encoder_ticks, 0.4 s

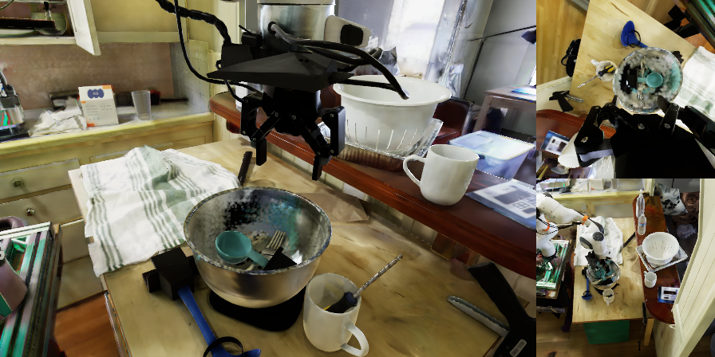R joints -33 -3 8 -118 3 118 -62, 497 -225 263, 3 2 -100, -58 81 -1, 87. Camera 285 -588 467, 40 79 -46, 90 -43 4
1675,2016,2134,701,2078,3390,1341,87

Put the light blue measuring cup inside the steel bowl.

1675,2016,2134,701,2078,3390,1341,87
